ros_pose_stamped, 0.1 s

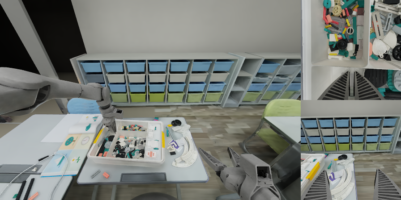R 334 -254 213, 92 1 -38, 2 -100 0, 119. L 593 296 33, 6 -2 -100, -100 4 -6, 9. Base. Camera 45 26 666, 84 1 -55, 1 -100 0
right_pose: {position: {x: 0.3343, y: -0.2539, z: 0.2131}, orientation: {x: -0.831, y: -0.006, z: -0.556, w: 0.005}}
right_gripper: {position: 0.1192}
left_pose: {position: {x: 0.5931, y: 0.2964, z: 0.0333}, orientation: {x: -0.693, y: 0.720, z: -0.028, w: 0.013}}
left_gripper: {position: 0.0094}
base: {forward: 0.0000, left: 0.0000, turn_left: 0.000}

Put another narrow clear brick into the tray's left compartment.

right_pose: {position: {x: 0.3345, y: -0.2538, z: 0.2129}, orientation: {x: -0.832, y: -0.006, z: -0.555, w: 0.005}}
left_pose: {position: {x: 0.5929, y: 0.2960, z: 0.0302}, orientation: {x: -0.693, y: 0.720, z: -0.028, w: 0.013}}
left_gripper: {position: 0.0039}
base: {forward: 0.0000, left: 0.0000, turn_left: -0.001}
